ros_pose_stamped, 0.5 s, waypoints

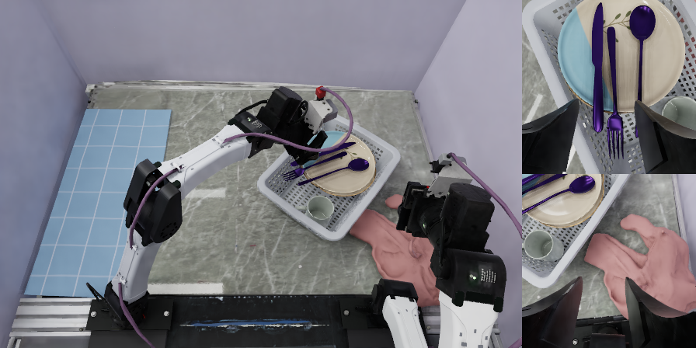R 157 -323 280, 82 -9 -57, -11 -99 -1, 46. L 381 -137 192, 33 -74 -58, -91 -41 0, 60. Camera -171 7 961, 52 -2 -86, -1 -100 2
right_pose: {position: {x: 0.1572, y: -0.3233, z: 0.2801}, orientation: {x: 0.884, y: -0.050, z: 0.464, w: 0.023}}
right_gripper: {position: 0.0464}
left_pose: {position: {x: 0.3809, y: -0.1367, z: 0.1917}, orientation: {x: 0.747, y: -0.482, z: 0.384, w: 0.249}}
left_gripper: {position: 0.0597}

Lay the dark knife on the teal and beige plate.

right_pose: {position: {x: 0.1572, y: -0.3234, z: 0.2800}, orientation: {x: 0.885, y: -0.049, z: 0.462, w: 0.025}}
right_gripper: {position: 0.0463}
left_pose: {position: {x: 0.3828, y: -0.1370, z: 0.1887}, orientation: {x: 0.747, y: -0.481, z: 0.386, w: 0.247}}
left_gripper: {position: 0.0600}
